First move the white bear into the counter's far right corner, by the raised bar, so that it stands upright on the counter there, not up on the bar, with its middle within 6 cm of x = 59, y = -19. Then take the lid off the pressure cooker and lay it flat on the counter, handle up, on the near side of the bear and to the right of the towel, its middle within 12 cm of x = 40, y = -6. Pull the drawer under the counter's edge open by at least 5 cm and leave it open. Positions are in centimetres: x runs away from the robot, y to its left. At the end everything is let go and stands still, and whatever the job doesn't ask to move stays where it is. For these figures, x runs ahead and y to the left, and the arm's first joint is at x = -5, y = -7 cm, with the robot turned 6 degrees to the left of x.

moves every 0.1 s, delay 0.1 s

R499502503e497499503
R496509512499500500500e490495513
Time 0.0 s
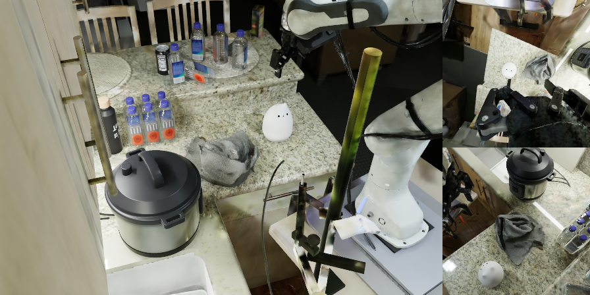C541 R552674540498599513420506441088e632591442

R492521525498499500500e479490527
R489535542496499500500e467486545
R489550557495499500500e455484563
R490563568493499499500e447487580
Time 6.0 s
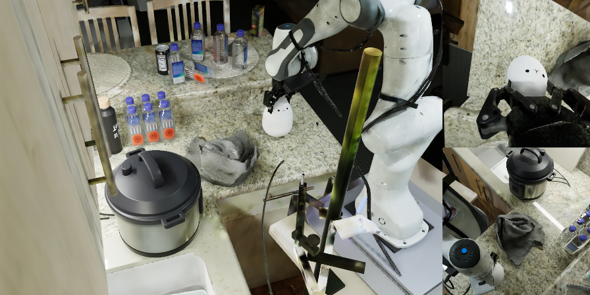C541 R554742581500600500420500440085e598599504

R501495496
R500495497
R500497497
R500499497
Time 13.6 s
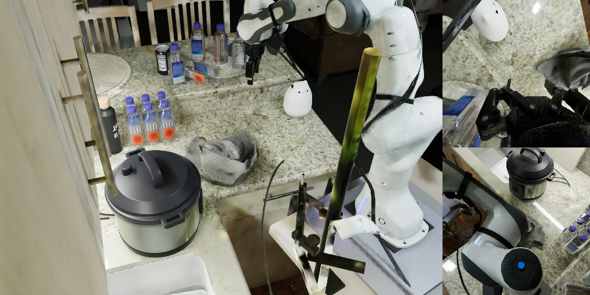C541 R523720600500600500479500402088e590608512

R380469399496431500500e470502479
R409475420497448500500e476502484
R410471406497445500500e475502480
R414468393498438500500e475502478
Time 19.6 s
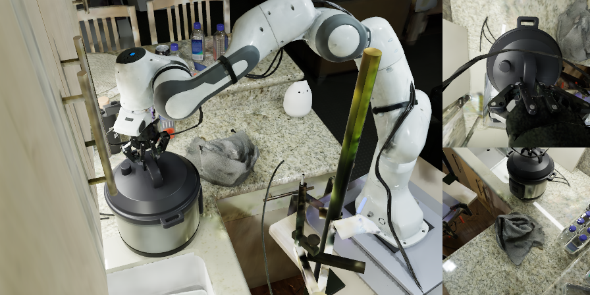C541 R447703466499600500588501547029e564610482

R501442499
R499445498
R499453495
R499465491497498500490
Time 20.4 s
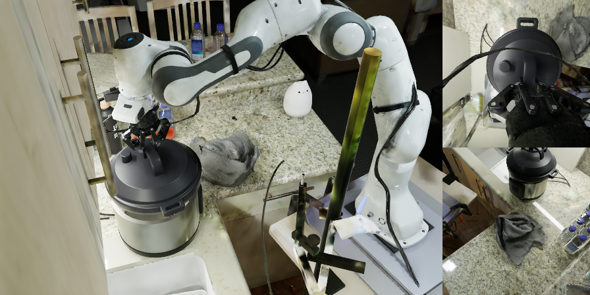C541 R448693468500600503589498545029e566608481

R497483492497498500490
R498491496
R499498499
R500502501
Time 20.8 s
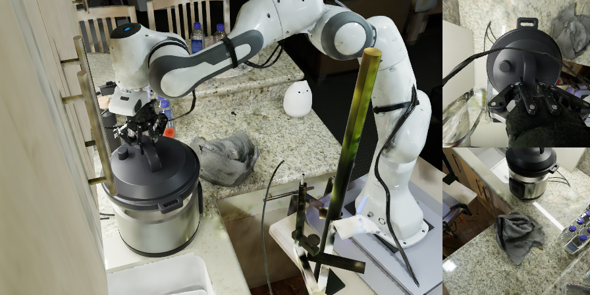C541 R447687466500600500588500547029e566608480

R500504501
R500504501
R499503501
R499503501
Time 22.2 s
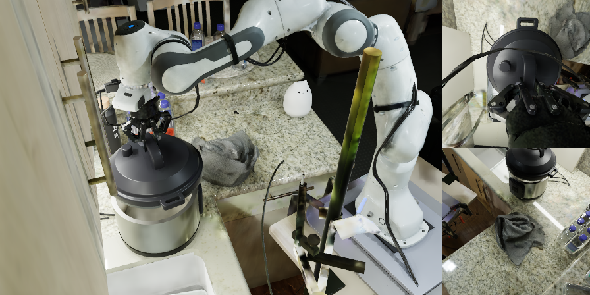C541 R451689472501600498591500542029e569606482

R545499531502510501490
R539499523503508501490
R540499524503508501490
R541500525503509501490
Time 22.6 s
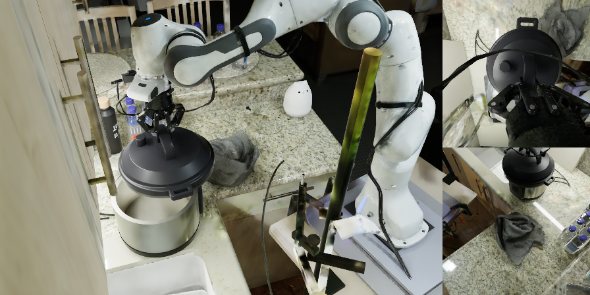C541 R459689479501600497594500535029e576601482

R544500529502510501490
R537500524503508501490
R538499526503508501490
R539499527503509501490
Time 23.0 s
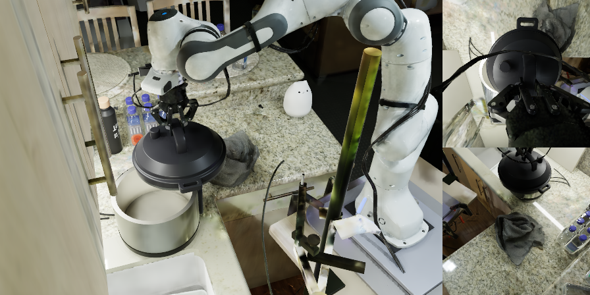C541 R468689488501600498597499526029e584596480

R542499530502510501490
R535499524502507501490
R537499526502507501490
R539500526503508501490
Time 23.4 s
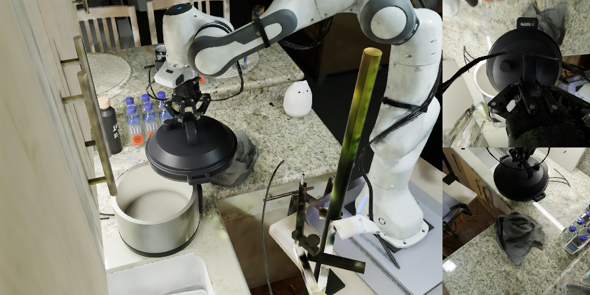C541 R476689495501600497598499519029e590593478

R542501529502510501490
R535500523503508501490
R537501524503508502490
R539503524503508502490
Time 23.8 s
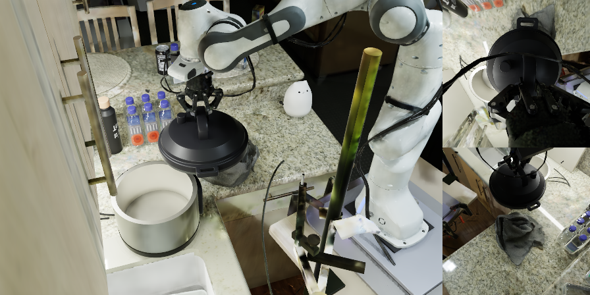C541 R485690503502600498599499510029e595591475

R543504527502509502490
R536503522502507501490
R538504523502507501490
R538506523502508501490
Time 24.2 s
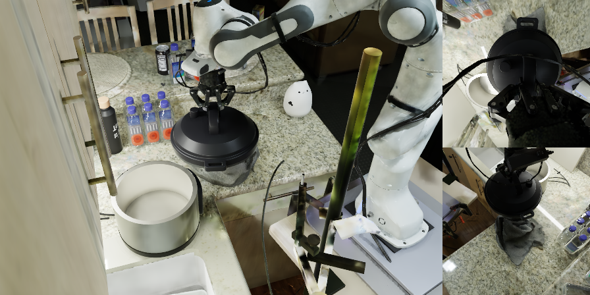C541 R494691510501600498600499502029e600589472

R542508525502509501490
R535506519502507501490
R537508520503507501490
R538509520503507501490
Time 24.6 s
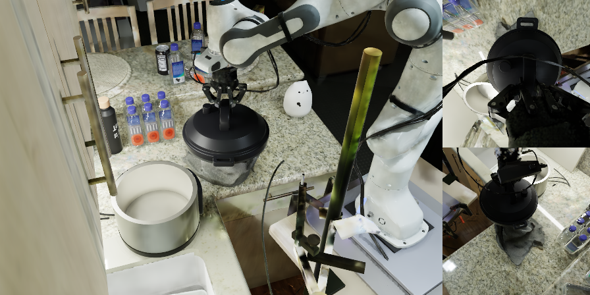C541 R503694517501600497600499494029e604588470

R543512522502508501490
R536509517502506501490
R537510517502506501490
R538511518502507501490
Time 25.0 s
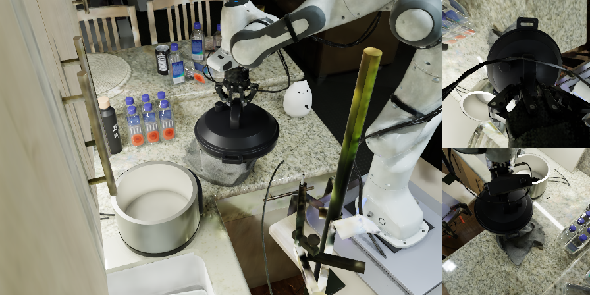C541 R512697523501600498599498487029e607588468

R542514520502508501490
R535511515502506501490
R536512516502506501490
R537512516502507501490
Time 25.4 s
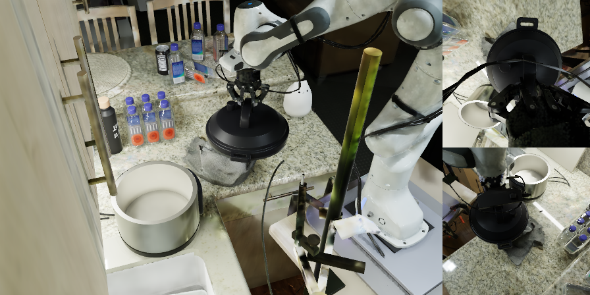C541 R522702530501600498598498479029e609587467

R541514519502508501490
R534510514502506501490
R536511515502506501490
R537512515502507501490
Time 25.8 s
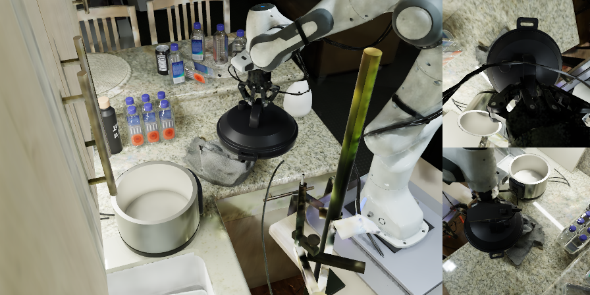C541 R530706535501600498596499473029e610587467

R541514518503508501490
R534510513502506501490
R535511514502506500490
R536511515502506500490
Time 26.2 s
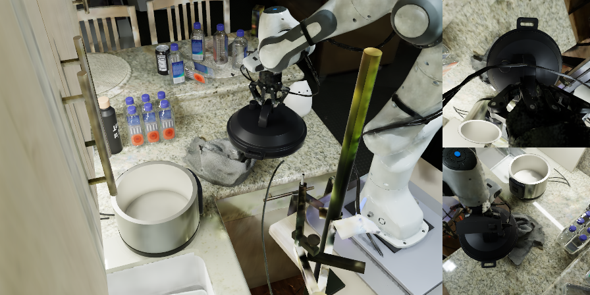C541 R540711541500600498594499465029e612587468

R540514519502507500490
R533511514502505500490
R535513515502506500490
R536514517502506500490
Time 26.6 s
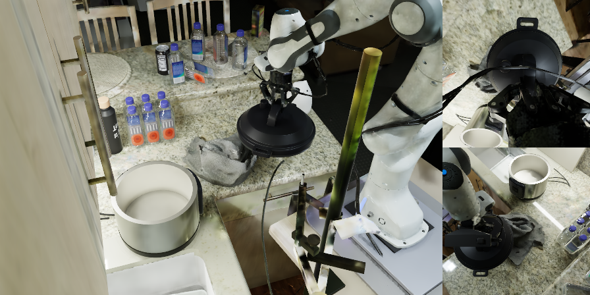C541 R549715547499600498591500458029e612587469

R539517520502507499490
R532514515502505499490
R533516516502505499490
R535518517502505498490
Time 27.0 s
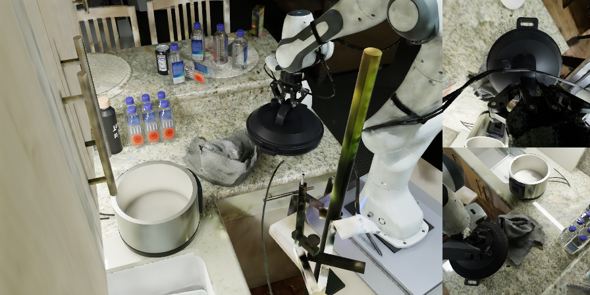C541 R558719552498600498587501451029e613587471

R540520520502506498490
R533516516502504498490
R534519516502504498490
R534521516502505498490
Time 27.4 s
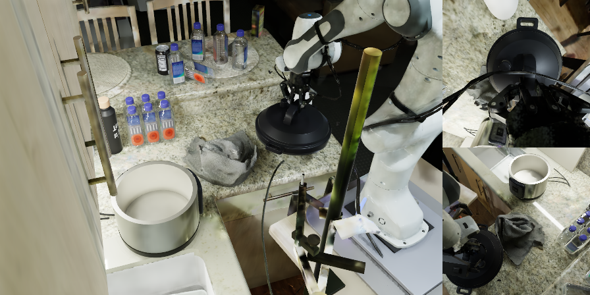C541 R566723558498600498584501445029e612587475

R532521515502505498490
R526529511501503497490
R519535506
R511534501501498498490
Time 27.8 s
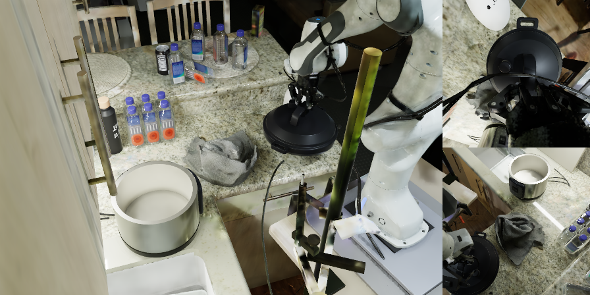C541 R574729562498600499580501440029e611588481

R507531498501498498490
R506524497501498498490
R506518497501498498490
R505513497501498498490
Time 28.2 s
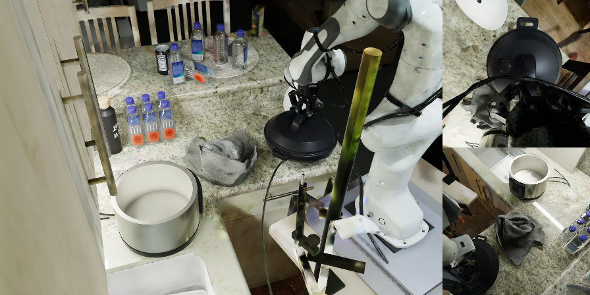C541 R575739563498600499580501440029e608590489

R505511497501498498490
R505510497501498498490
R505509497501498498490
R505508497501498498490
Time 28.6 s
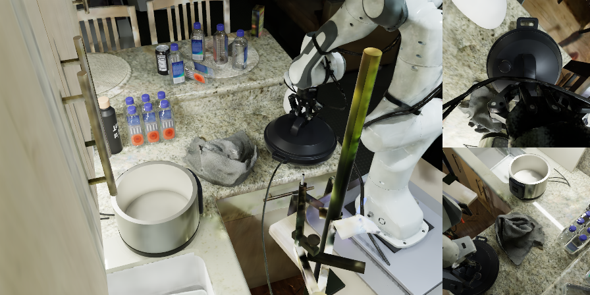C541 R575741563498600498580500440029e607591491

R505507497501498498490
R504505498501498498520
R504503498502498498520
R504502498501498498520
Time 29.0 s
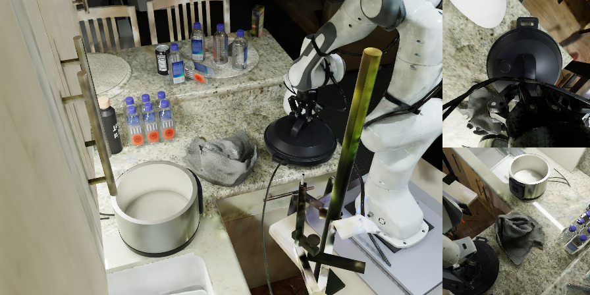C541 R575743563498600499580501440032e607592493

R505503495501498498515
R507506490500499498506
R509507488
R508507488
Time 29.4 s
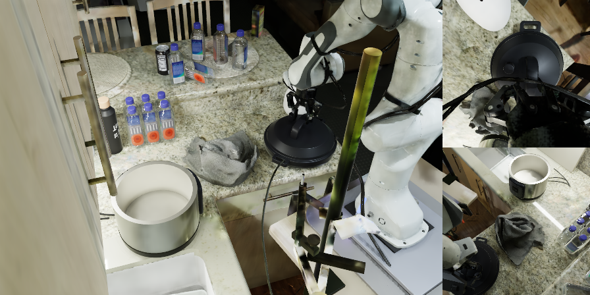C541 R574742565498600500581502441049e607592493

R506506490
R504503494
R502501497
hold
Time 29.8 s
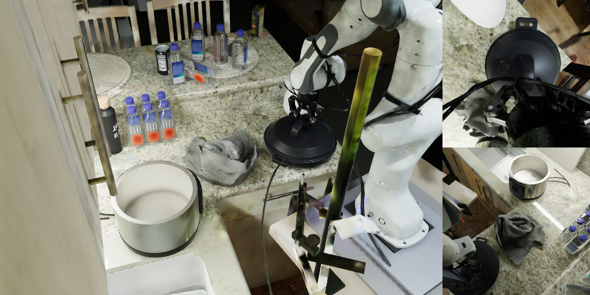C541 R576744562500600500581500442049e607592492

R500498501
R499479501
R500461501
R500441499499500500490
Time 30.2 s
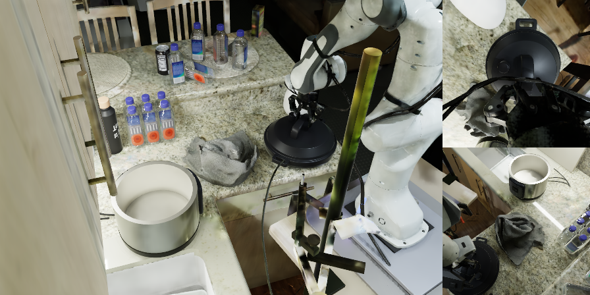C541 R576741563500600501581501441049e609591489

R501427497499500500490
R500442497499500500492
R500463496
R499484495
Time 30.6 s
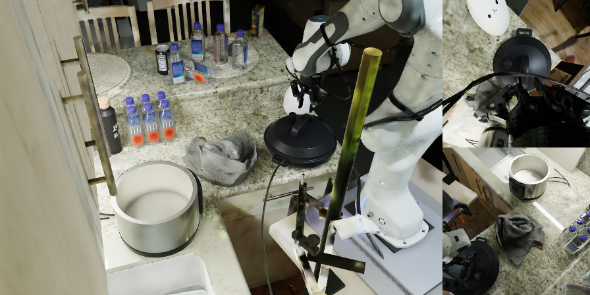C541 R576725564500600502581502441039e613588478

R499498495496500500500
R499503495496500500500
R499503496496500500500
R498503498
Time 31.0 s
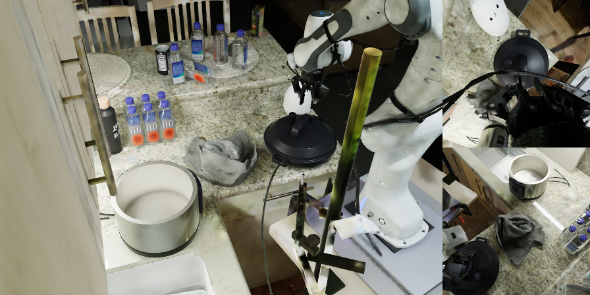C541 R577722563500600502581501441039e614587474

R497502500
R496501502
R496500503
R497499503
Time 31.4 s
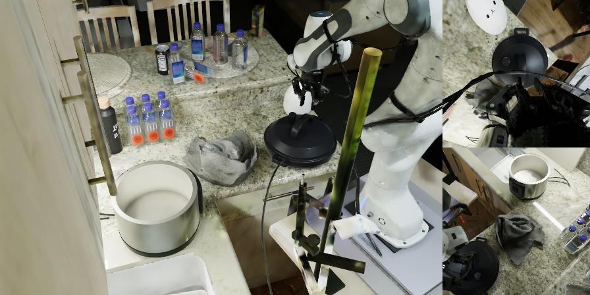C541 R577723562500600500580500440039e614587474

R498500502
hold
hold
hold
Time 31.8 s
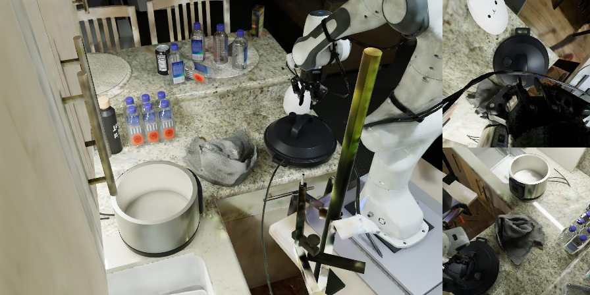C541 R576723563500600499580500441039e614587475

hold
hold
R499501498500499499500e500500500
R495505493499498497500e497501503
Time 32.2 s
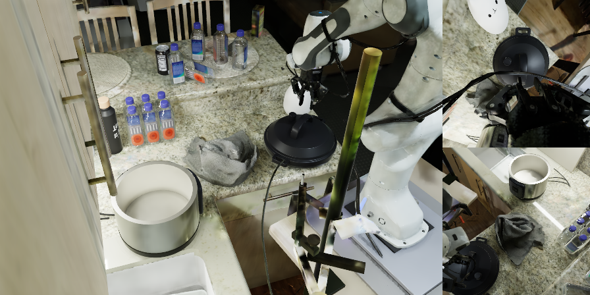C541 R576723562500600499581500441039e613587476

R490512485497497494500e493502508
R485520476494495490500e488503515
R481528468493494485500e482505522
R478534461493493480500e476508528
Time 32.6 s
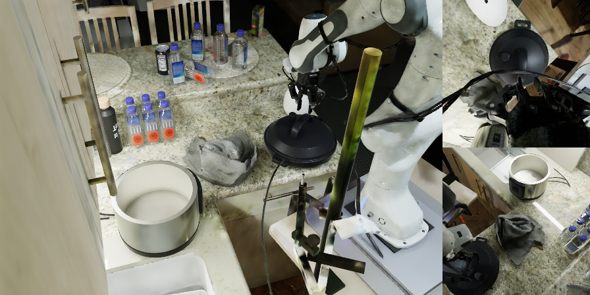C541 R573727556506600493584491446039e611588478

R478538456495492476500e470511532
R479540453497490473500e464514535
R481541452500488471500e459518536
R482540454504487470500e454522535
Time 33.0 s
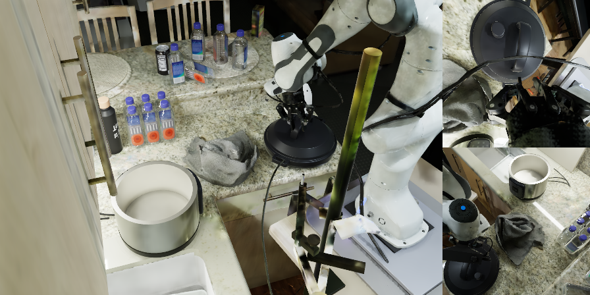C541 R568736542527595488584470456039e604590485

R483539456508485471500e450526533
R482538460513483473500e446530530
R480536463517481475500e444534525
R476534466521480479500e443537520
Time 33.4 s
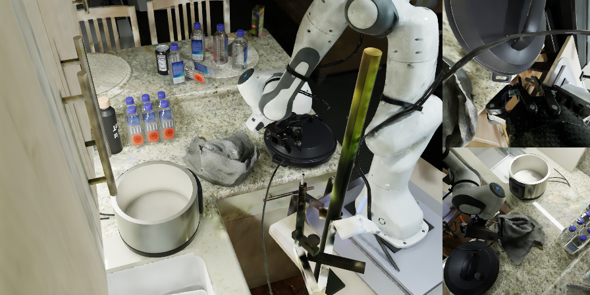C541 R563748525558581502578445469039e589598493

R471533468524479485500e443540515
R465532470526478491500e444542510
R461531470526477496500e447543505
R457530470526477501500e450543500
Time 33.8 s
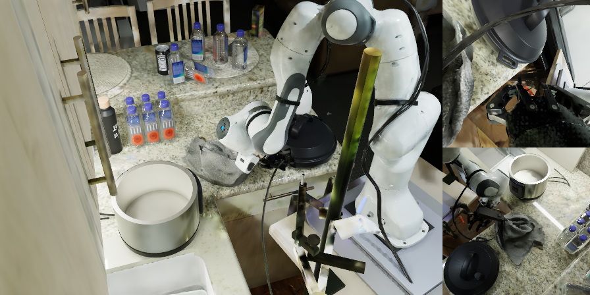C541 R556756514566567533575439475039e573608496

R454529468524478506500e454542496
R454527466522480511500e459540493
R455525466518482513500e464537492
R459522467515484515500e470533492
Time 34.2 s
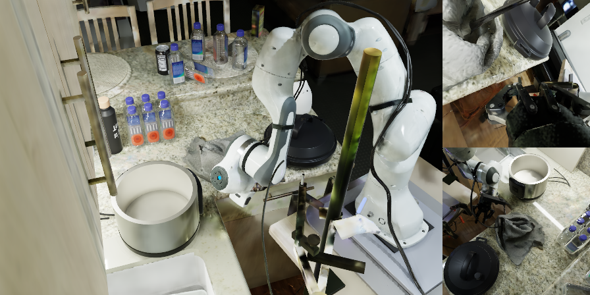C541 R545763504554559560582446480039e561619494

R463519470512487515500e476528492
R470516475509490514500e482523494
R477512482506493511500e487517496
R483508489504496509500e493510498
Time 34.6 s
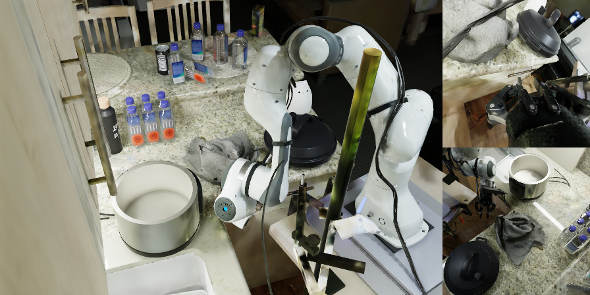C541 R538767497541557571588455485039e555625492

R487504494503498507500
R489502496502498507500
R490502496502498507500
R491502496501498506500
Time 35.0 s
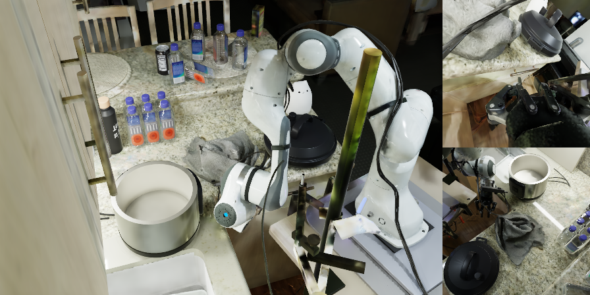C541 R536768497541557572588456485039e553627491

R492502495501498506500
R494502495501498505500
R497502496501499504500
hold
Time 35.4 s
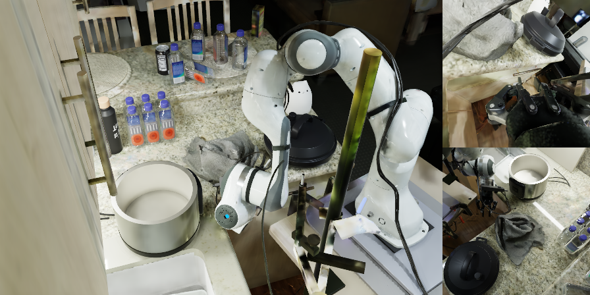C541 R534768495537558573591461486039e553628491

hold
R502499501
R502499501
R501499501
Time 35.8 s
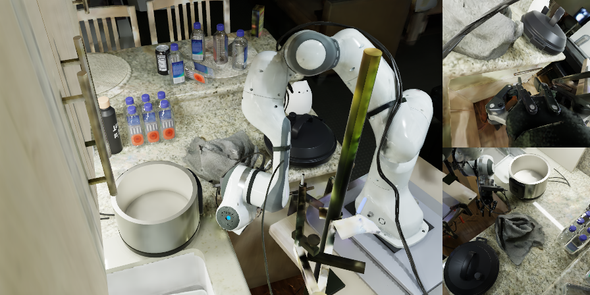C541 R534769495536558573591461486039e553628491

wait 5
R502509511500500500487
R503520522500500500487
R504521522499500500488
R506531525498501499482
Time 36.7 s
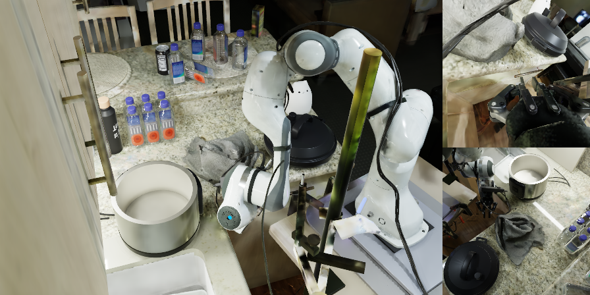C541 R535770500535556575591462486026e553629493

R506537525497502500484
R504536523498502500484
R503538523498502500480
R502537521498502500489
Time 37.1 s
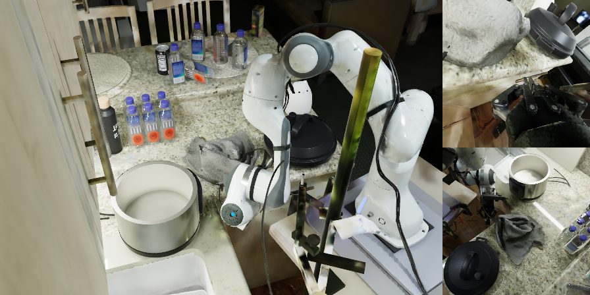C541 R537777508535556575591461486010e552633496

R501535518498501500490
R500528512
R501524510
R501522509
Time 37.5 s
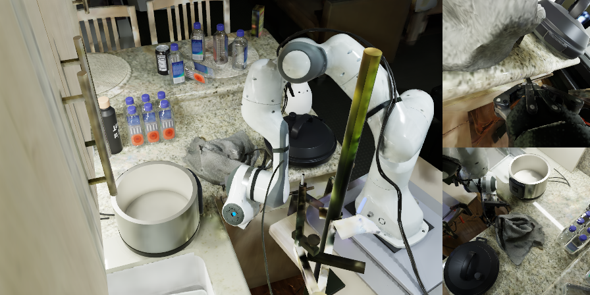C541 R538784513536556575591461486000e551638499

R502520509498502501500
R502520508498502501500
R502519507498502501500
R502518506
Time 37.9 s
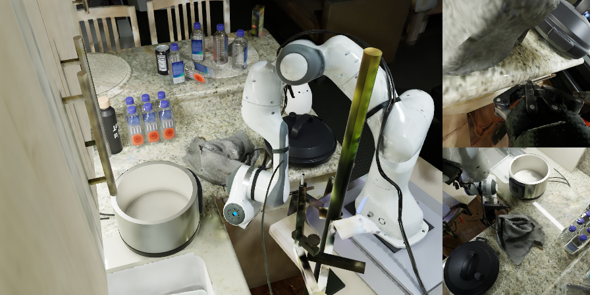C541 R539786516536556575591461486000e551640500

R502517506
R502517506
R502516506
R501514504
